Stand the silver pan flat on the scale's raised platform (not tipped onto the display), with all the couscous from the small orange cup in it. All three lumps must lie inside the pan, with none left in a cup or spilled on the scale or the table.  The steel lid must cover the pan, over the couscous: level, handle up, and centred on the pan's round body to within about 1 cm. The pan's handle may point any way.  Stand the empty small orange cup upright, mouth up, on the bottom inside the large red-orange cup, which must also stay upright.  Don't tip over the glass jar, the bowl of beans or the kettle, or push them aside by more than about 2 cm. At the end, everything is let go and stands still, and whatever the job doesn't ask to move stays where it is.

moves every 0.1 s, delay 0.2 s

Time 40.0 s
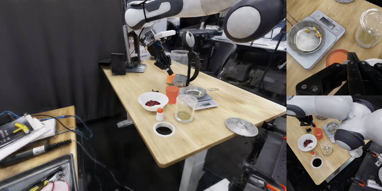C529 R536563418552577462441501419002e577501360

Re501487500
Re501487500
Re501487500
Re501487500
Re501487499
Re501487499
Re501488500
Re501489500
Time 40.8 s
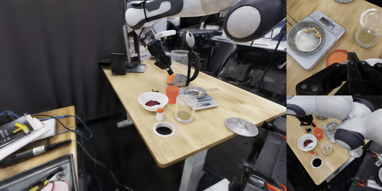C529 R536563418552576462440500420002e578500360

Re501491500
R500501502e501492500
R500502503e501493500
R500502503e501494500
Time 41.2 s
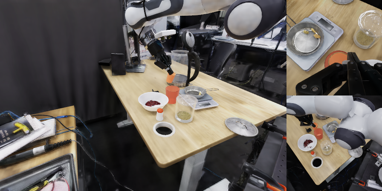C529 R536563417552576461440499420002e578499360

R500502503e501494500
R500501503e501494500
R500501502e501494500
R500501502e501494500
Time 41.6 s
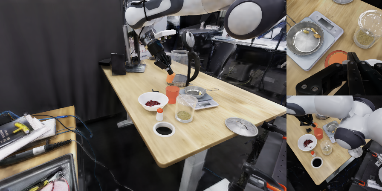C529 R536563418552576461440499420002e578499360

hold
Re501494500
Re501494500
Re501494500
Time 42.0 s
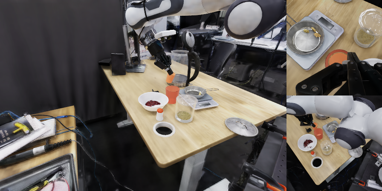C529 R536563418551577461440500420002e578499360

Re501494500
Re501494500
Re501494500
Re501494500
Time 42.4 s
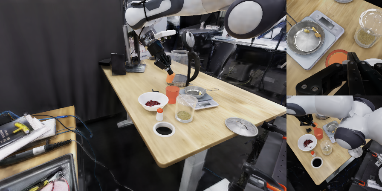C529 R536563418552577462441500419002e578499360

R504506499
R505508498
R510514494
R513517490
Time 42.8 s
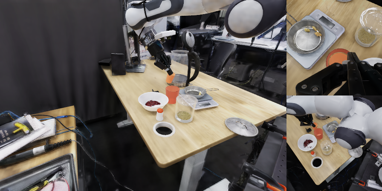C529 R536564419551577462441500419002e578498360

R515521488
R513523489
R510524491
R506524494
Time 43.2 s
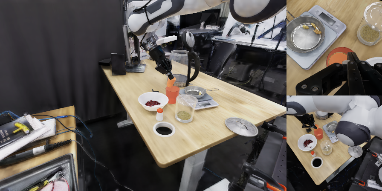C529 R538571418551577462441500420002e578490359

R504525496
R502524498
R501524500
R501522502
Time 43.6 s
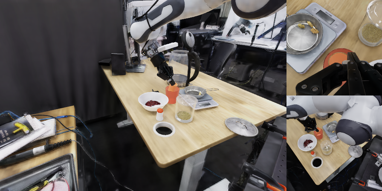C529 R539578416551577461440499420002e578488358

R500517502
R501515502
R501513502
R501513501
